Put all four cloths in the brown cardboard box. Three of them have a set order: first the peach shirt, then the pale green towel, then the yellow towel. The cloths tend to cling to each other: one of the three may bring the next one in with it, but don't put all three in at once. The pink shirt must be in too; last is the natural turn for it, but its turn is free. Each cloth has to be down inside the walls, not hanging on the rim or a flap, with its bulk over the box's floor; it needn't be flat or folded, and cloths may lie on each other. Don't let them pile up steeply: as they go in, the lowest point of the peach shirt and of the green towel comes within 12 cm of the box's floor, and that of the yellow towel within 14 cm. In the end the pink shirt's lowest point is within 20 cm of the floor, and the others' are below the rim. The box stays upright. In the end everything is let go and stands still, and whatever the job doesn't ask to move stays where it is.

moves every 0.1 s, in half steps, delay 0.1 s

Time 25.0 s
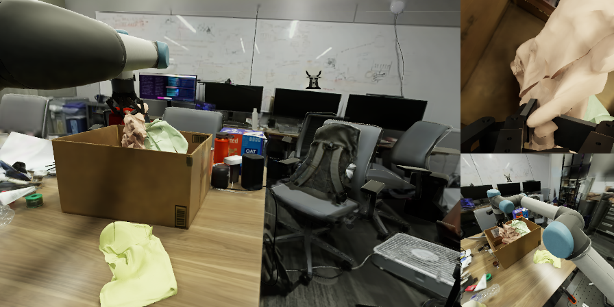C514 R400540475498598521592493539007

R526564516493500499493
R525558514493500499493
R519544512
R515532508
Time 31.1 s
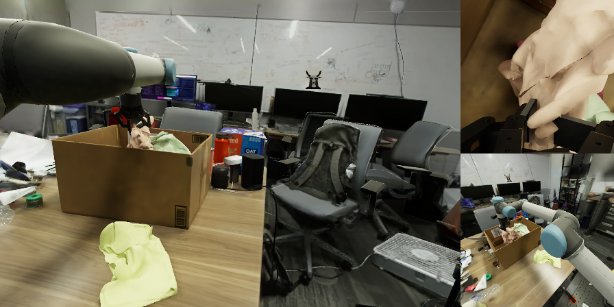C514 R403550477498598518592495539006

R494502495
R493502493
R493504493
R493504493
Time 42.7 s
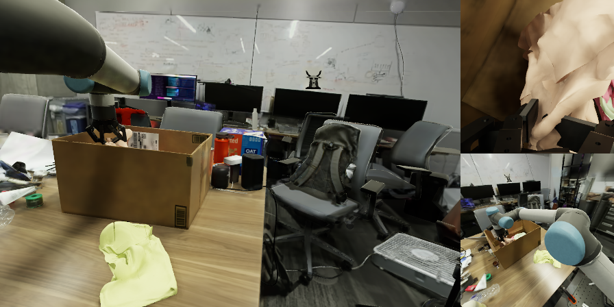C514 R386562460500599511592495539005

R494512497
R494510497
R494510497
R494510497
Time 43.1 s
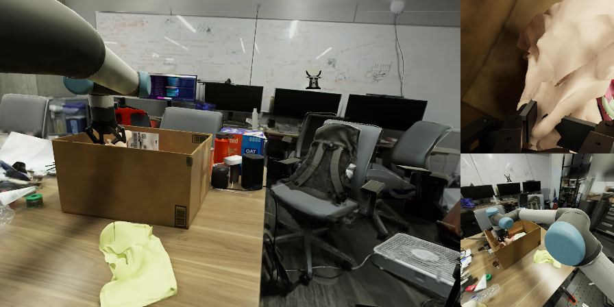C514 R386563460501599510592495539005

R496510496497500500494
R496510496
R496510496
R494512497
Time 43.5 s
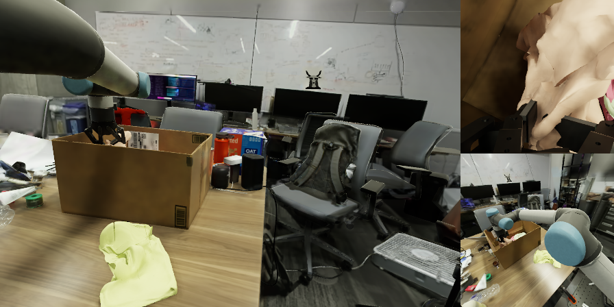C514 R385564459501600510592496539005

R494512497
R494514497
R494516497
R494516497
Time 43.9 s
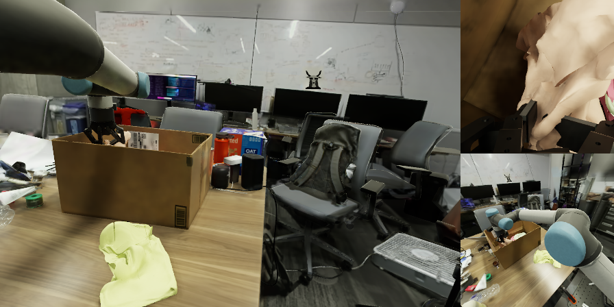C514 R385564459501600510592496539005

R494516497
R494518497
R496518496
R496518496
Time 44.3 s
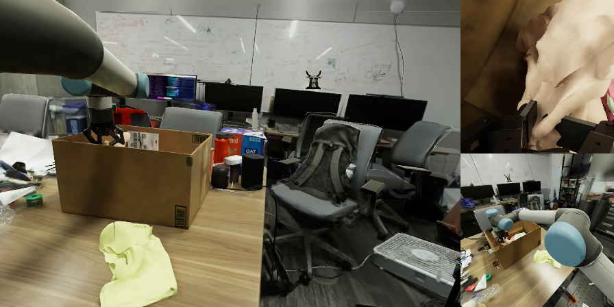C514 R385565459501600510592496539005

R496518496497500500494
R496516496
R496514499
R496512499
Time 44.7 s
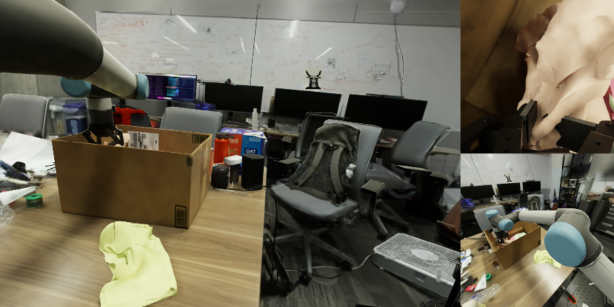C514 R384566458501600509592496539005

R497512500
R497512500
R497512500
R497510500
R499508499
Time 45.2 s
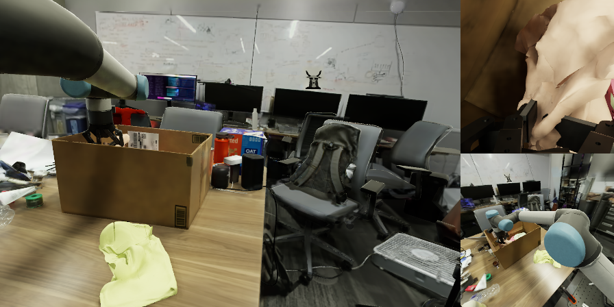C514 R384567458501600509592496539005

R499504499
R500502500
hold
hold
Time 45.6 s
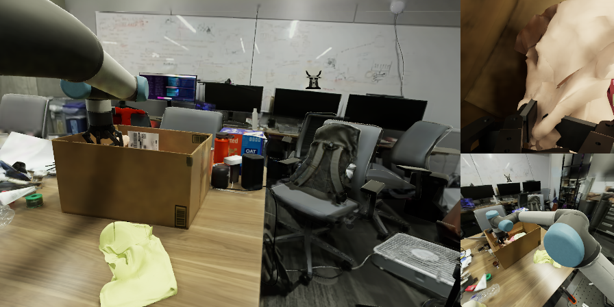C514 R384568458501600508592496539006

hold
hold
R500498500501500499540
R500498500501500499540
R500498500501500499540
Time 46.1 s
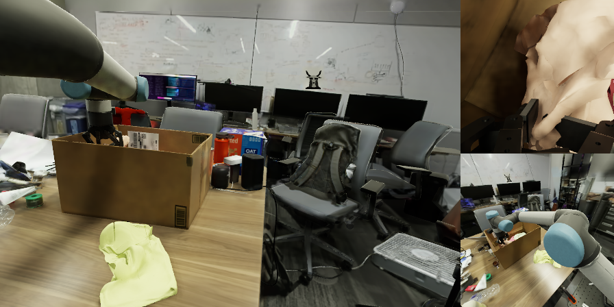C514 R384568458501600509592496539010

R500498500500500500540
R500498500500500500540
R500498500500500500538
R500498500500500500523
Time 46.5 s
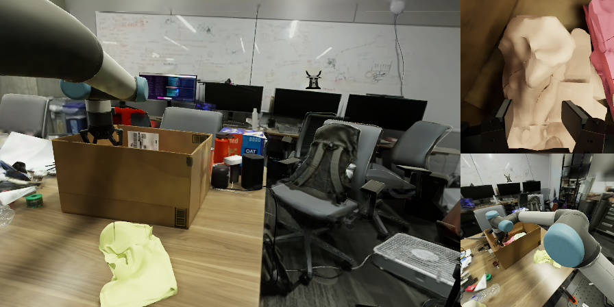C514 R384568458501600509592496539045

R500498500500500500523
R500498500500500500516
R500498500
R501498501
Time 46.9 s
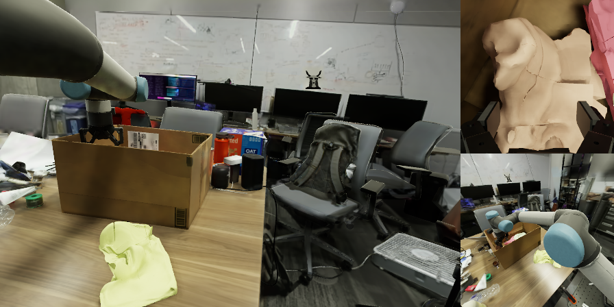C514 R384568458501600509592496539068

R501498501
hold
hold
hold
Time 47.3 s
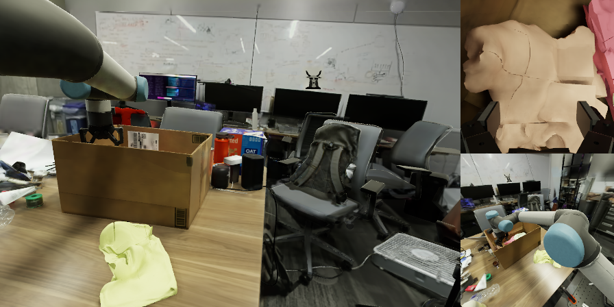C514 R384568458501600509592496539068

hold
hold
R501478499
R501456499
R506420497
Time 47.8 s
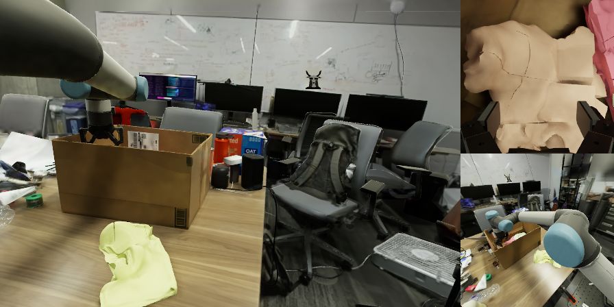C514 R384567458501600508592496540068

R510390495
R522356488
R535332483504500498500
R551324474511500499506
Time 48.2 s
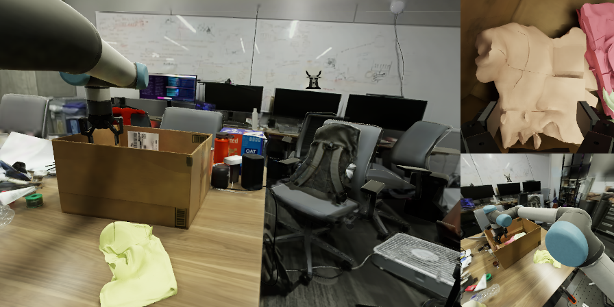C514 R386551457501600509592496540068

R562322467518500498506
R568344464521500498509
R569366463522500496509
R553406472517500496505
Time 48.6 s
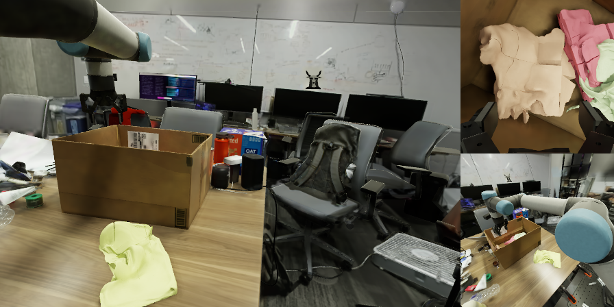C514 R393532453502599517592492539075

R537440480513500498500
R524468489507500498500
R513484495
R508492497
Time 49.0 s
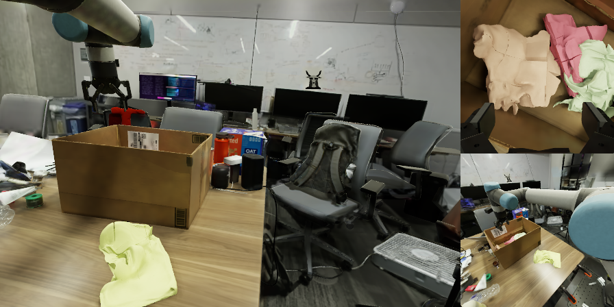C514 R396526452503598520591489539076

R504496498
hold
hold
hold
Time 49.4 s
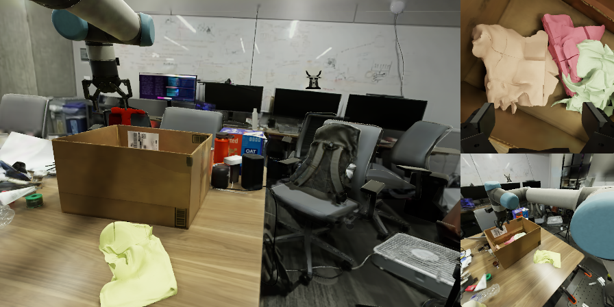C514 R397526451503598521591489539076

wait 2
R510506477499502501500
R523510454
R543516414496504502500
R557520381493506502500
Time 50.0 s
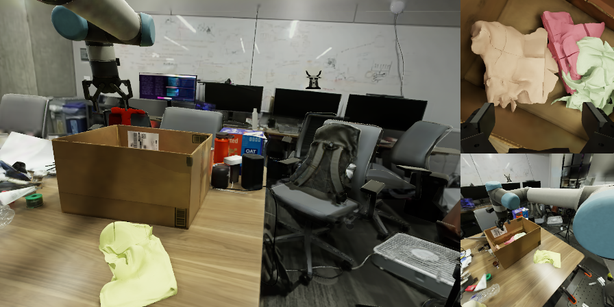C514 R399527447503598520592490538076

R572526349493508502500
R583530326492508503500
R590532312492510503505
R593534303492510503505
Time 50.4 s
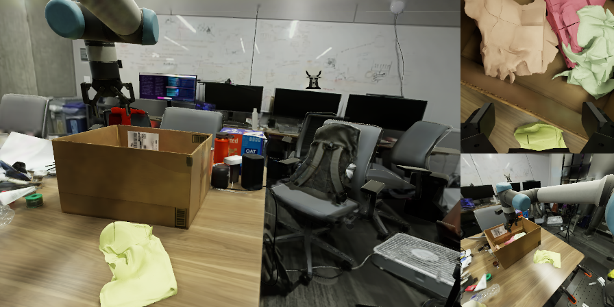C514 R409530427503599517593492535076

R596538300490510502506
R594540299490510502506
R593556303489510503505
R590570306489510503500
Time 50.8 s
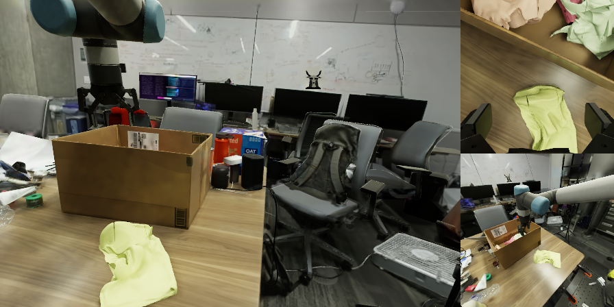C514 R421534404503599512595494531082

R586594316489510503500
R581614325489510503500
R572640344489510503500
R564658358489512503500
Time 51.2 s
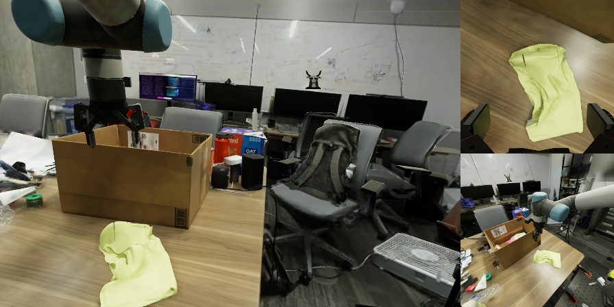C514 R430545385502600508596496528085

R555674377487512505500
R550684389489512503500
R542672406489510503500
R536660419490508505500
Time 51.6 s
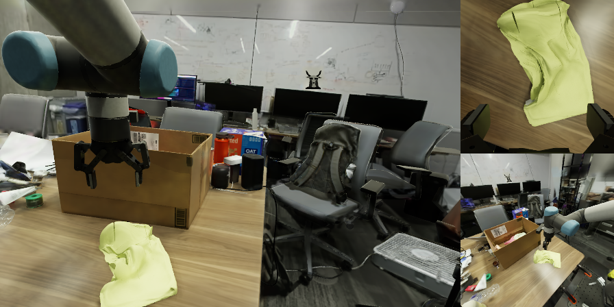C514 R438568369501600503597498523085

R528634434492506503500
R522612447492506503500
R512578463494504503500
R507550477
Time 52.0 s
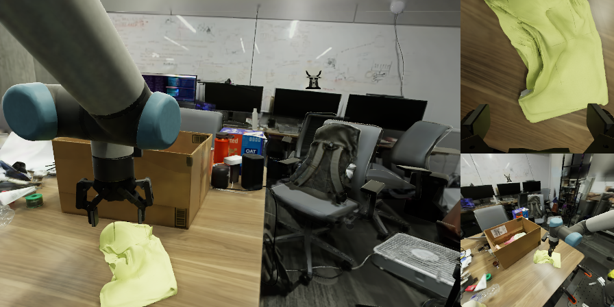C514 R441581363500600500598500521085

R502530486
R501516493
R498510496
R499508499
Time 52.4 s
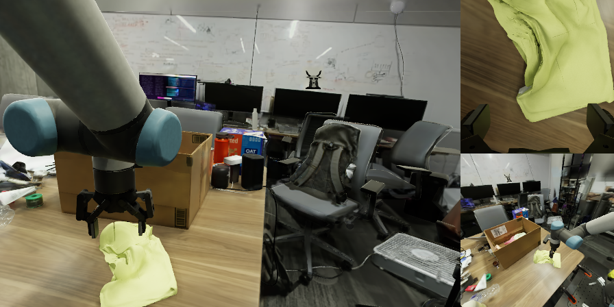C514 R441583361500600500598500520085

R499506499
R499504499
hold
hold
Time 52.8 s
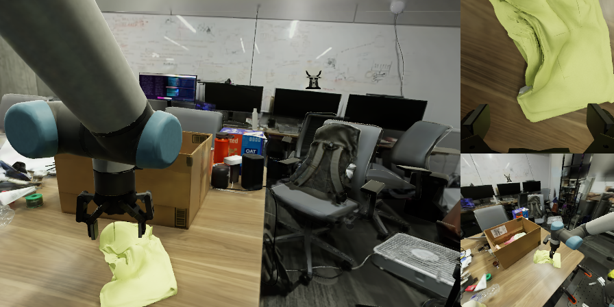C514 R441584361499600499598501520085

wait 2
R500520506
R501542511
R501574520501498499500
R501598525
R501612523
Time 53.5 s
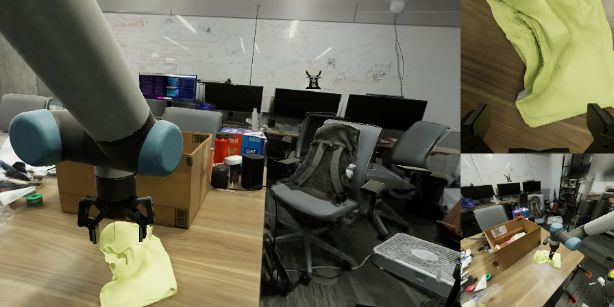C514 R441590363499600500598501520085

R501620520
R499610513
R499600507
R499582504
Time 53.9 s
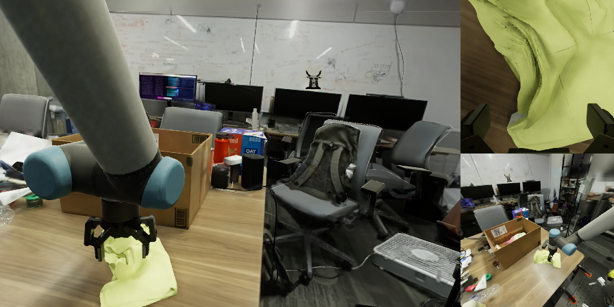C514 R441605365500600500598500521085

R499566501
R499552501
R500542500
R500528500
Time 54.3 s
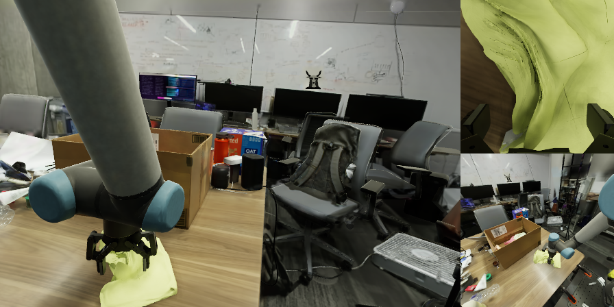C514 R441612365500600500598500521085

R499518499
R499510499
R499504499
hold
